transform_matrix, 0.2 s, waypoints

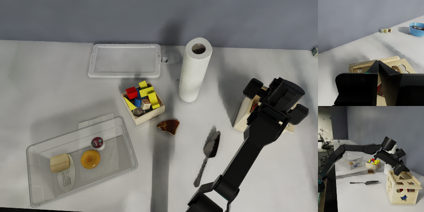R 518 -384 178, 72 -52 -46, -59 -81 -1, 0. Camera 148 -3 779, 45 2 -89, 4 -100 0
matrix: 0.369 -0.590 0.718 0.518 -0.276 -0.807 -0.522 -0.384 0.887 -0.005 -0.461 0.178; gripper: 0.000

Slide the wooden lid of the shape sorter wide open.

matrix: 0.407 -0.590 0.698 0.516 -0.304 -0.808 -0.505 -0.379 0.861 -0.007 -0.508 0.165
